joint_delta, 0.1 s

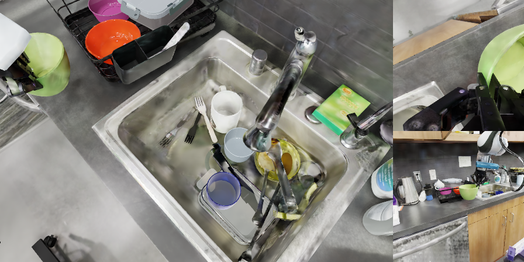R joints 3 -17 9 -148 16 139 29, 443 116 135, 10 18 -98, 48 85 21, 9. Camera 417 -356 560, 34 30 -89, 65 -76 0

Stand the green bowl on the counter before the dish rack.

R512522525512502518534491
